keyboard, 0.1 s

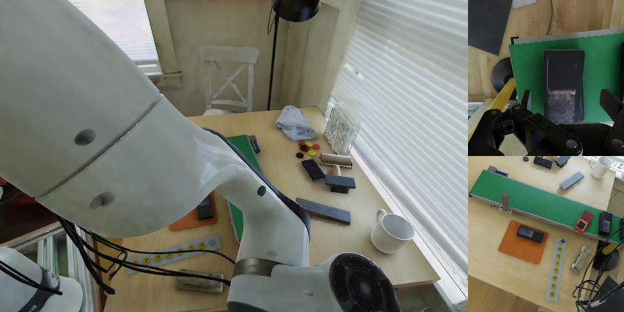R 120 591 80, 0 100 1, -12 -1 99, 88. Camera 679, -1 68 74, 100 2 0

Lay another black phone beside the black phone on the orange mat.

-
